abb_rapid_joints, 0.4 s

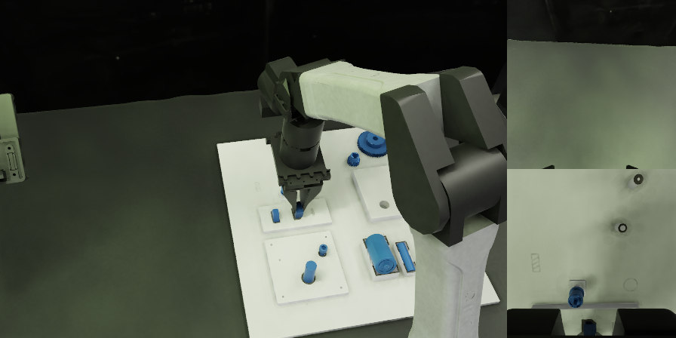R joints 14 112 80 -51 3 16, 332 -162 38, 11 -2 -99, -4 -100 1, 10. L joints 1 74 70 -42 0 0, 332 253 215, 70 1 -72, 1 -100 0, 73. Camera -107 12 714, 61 -14 -78, -20 -98 2
T_ROB_R: MoveAbsJ [14.0,112.2,79.8,-51.5,2.5,16.0], vmax, fine, tool0;
T_ROB_R: g_MoveTo 9.8;
T_ROB_L: MoveAbsJ [0.8,73.6,70.1,-42.3,-0.1,-0.1], vmax, fine, tool0;
T_ROB_L: g_MoveTo 73.0;

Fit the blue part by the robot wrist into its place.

T_ROB_R: MoveAbsJ [13.4,115.1,80.8,-51.9,1.1,14.4], vmax, fine, tool0;
T_ROB_R: g_MoveTo 0.0;
